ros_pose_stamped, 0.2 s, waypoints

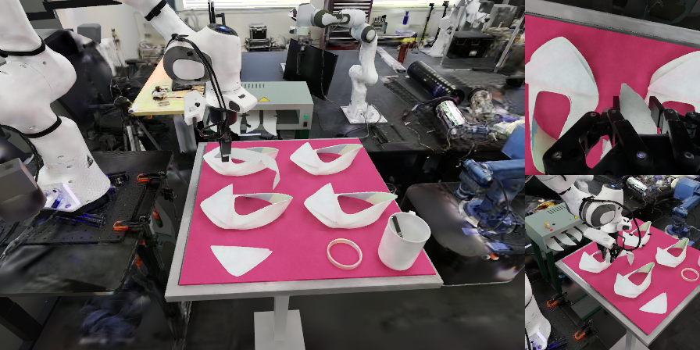R 438 33 141, -8 1 -100, -18 98 3, 42. Camera 531 -680 632, 2 78 -63, 100 -4 0
pose: {position: {x: 0.4380, y: 0.0329, z: 0.1406}, orientation: {x: 0.090, y: -0.995, z: -0.010, w: 0.040}}
gripper: {position: 0.0416}

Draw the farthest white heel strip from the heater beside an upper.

pose: {position: {x: 0.4102, y: 0.0273, z: 0.1054}, orientation: {x: 0.090, y: -0.996, z: 0.000, w: 0.026}}
gripper: {position: 0.0019}
